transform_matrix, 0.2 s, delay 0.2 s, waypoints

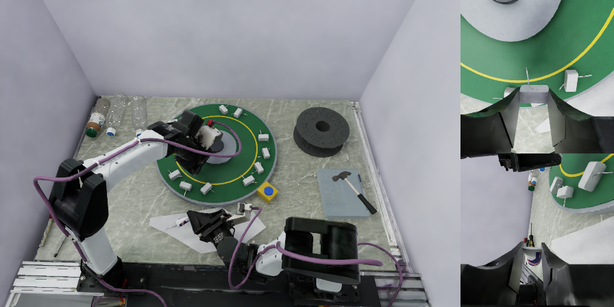R 169 71 115, 85 53 -9, 12 -35 -93, 26. L 340 92 95, 30 -25 -92, -68 -73 -2, 38. Camera -104 -44 867, 54 2 -84, 3 -100 0
right matrix: 0.521 0.115 0.846 0.169 -0.776 -0.349 0.525 0.071 0.356 -0.930 -0.093 0.115; gripper: 0.026
left matrix: 0.670 -0.678 0.300 0.340 -0.630 -0.734 -0.252 0.092 0.391 -0.020 -0.920 0.095; gripper: 0.038

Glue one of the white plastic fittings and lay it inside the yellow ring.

right matrix: 0.520 0.115 0.846 0.169 -0.777 -0.348 0.525 0.071 0.355 -0.930 -0.092 0.116; gripper: 0.020
left matrix: 0.659 -0.692 0.295 0.355 -0.634 -0.722 -0.276 0.042 0.404 -0.005 -0.915 0.075; gripper: 0.000
